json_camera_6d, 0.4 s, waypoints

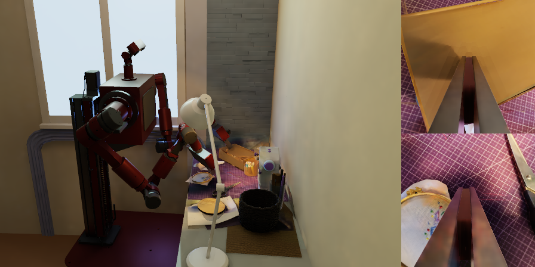R 57 184 1806, 44 72 54, 50 30 -81, 0. L 159 70 2057, 58 76 29, 26 17 -95, 0. Camera 852, 0 -94 -34
{"right": {"position": [0.057, 0.184, 1.806], "rotation": [0.750, -0.622, 0.226, 0.497, 0.303, -0.813], "gripper": 0.000}, "left": {"position": [0.159, 0.070, 2.057], "rotation": [0.769, -0.632, 0.096, 0.258, 0.169, -0.951], "gripper": 0.000}}

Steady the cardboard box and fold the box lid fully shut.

{"right": {"position": [0.041, 0.187, 1.800], "rotation": [0.776, -0.585, 0.236, 0.482, 0.308, -0.821], "gripper": 0.000}, "left": {"position": [0.159, 0.070, 2.057], "rotation": [0.769, -0.632, 0.096, 0.258, 0.169, -0.951], "gripper": 0.000}}
